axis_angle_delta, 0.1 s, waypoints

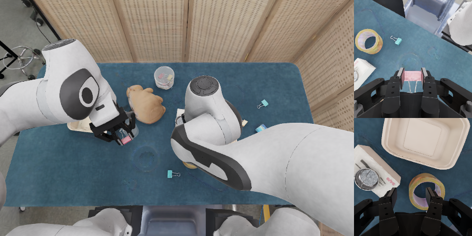R 361 -68 138, -6 -3 -100, -72 -69 6, 49. L 301 171 248, -34 -23 -91, -57 82 0, 28. Camera 139 -8 856, 37 2 -93, 5 -100 0

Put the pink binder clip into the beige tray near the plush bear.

right position: -2.4 1.5 -0.5; rotation: 0.47 -0.65 0.60 3.3; gripper: 4.9
left position: 3.5 7.1 -0.8; rotation: 0.11 0.18 -0.98 9.6; gripper: 0.0
